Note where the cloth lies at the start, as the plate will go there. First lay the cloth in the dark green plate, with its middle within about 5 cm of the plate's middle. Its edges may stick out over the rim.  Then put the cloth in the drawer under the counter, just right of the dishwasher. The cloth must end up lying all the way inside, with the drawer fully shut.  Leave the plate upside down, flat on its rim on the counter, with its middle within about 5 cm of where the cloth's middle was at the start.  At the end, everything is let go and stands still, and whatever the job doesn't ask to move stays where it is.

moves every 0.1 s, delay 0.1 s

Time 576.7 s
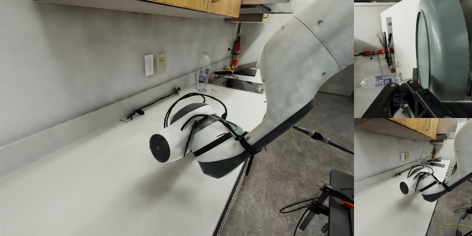C528 R537593403551534579480594472059e588494315

R502518498491499504500
R503516498492499503500
R503515498492498503500
R504515498492498503500
R505515497492498503500
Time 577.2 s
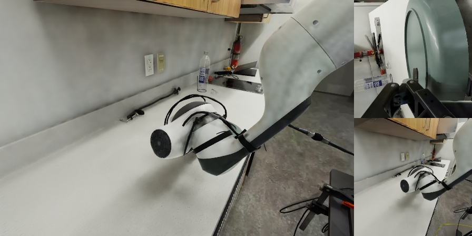C528 R536598403549541577476591466059e589494317

R506513497493499502500
R506509496494499501500
R506507496495499500500
R506505497495498500500
R506505497496498500500
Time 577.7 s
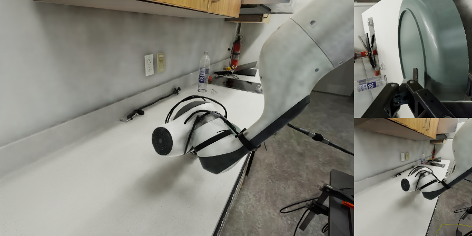C528 R536600403548544575474590464059e589494318

R506504497496498500500
R506504497496498500500
R506503498496499499500
R505501499
R503500501
R501499501
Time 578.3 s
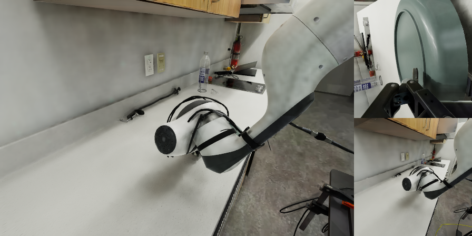C528 R537601402548547574475588460059e590492318

hold
hold
hold
hold
hold
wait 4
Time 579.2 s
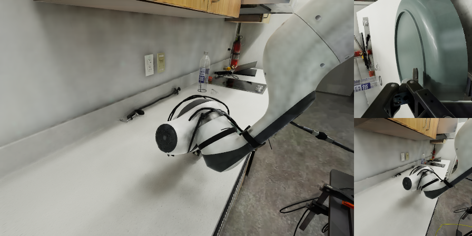C528 R538601402548547574475588460059e590492317

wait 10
R493500493
R488500486
R484500478
R483499474
R487491473499501501506
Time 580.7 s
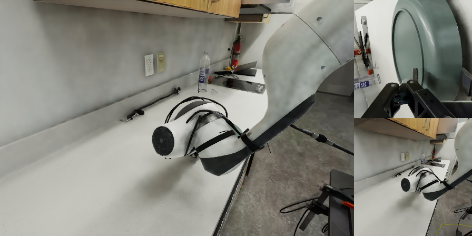C528 R534602398547548574474588459059e590492316

R490483474497501502506
R499465475492501505512
R507447476487501507507
R515432476483501509513
R521424474480501511507
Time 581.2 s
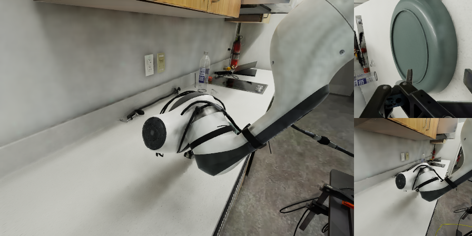C528 R529591390544556570469583453074e595485313

R524424472479500513514
R525426471478498514508
R522451476484498510506
R519474482491497506500
R514495487495498503500
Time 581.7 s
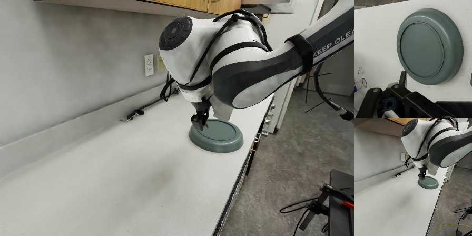C528 R533565384536575555458566438088e611467313

R510507490497498501500
R507509493
R506506495
R504502497
R503498499
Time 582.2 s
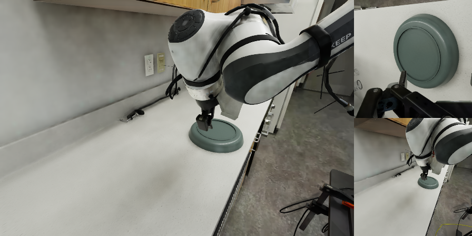C528 R535568382535577554459564435088e615464313

R502495499
R501495500
R501497500
hold
hold
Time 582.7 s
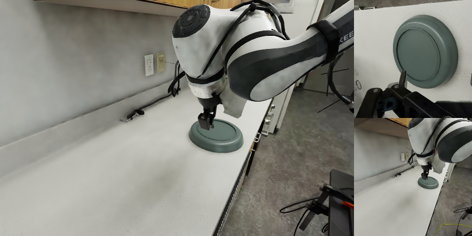C528 R536566382534577553458564435088e617463313

R499502502
R499501502
R498501502
R498501502
R498501502
R498501502
R499501502
R499501501
R499501501
hold
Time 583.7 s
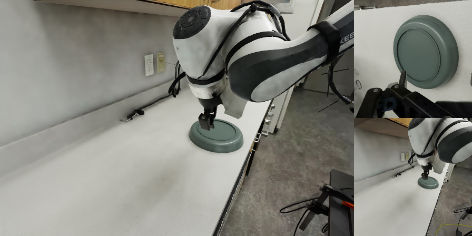C528 R536567382535577554459564435088e617463313

hold
hold
hold
hold
hold
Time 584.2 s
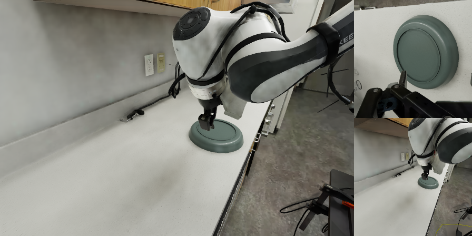C528 R536567382535577554459564435088e616464313

hold
hold
hold
hold
hold
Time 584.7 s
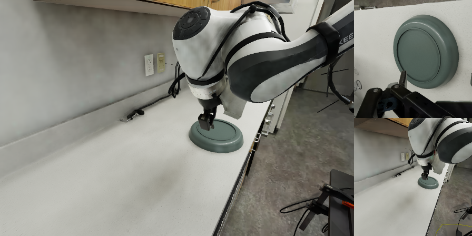C528 R536567382534577554459564435088e616464313

hold
hold
hold
hold
hold
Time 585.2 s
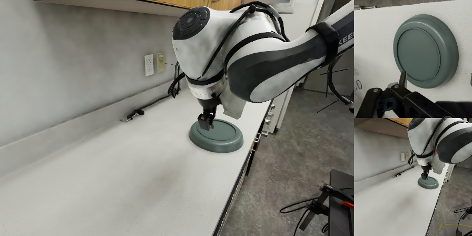C528 R536567382534577554459564435088e616464313

done
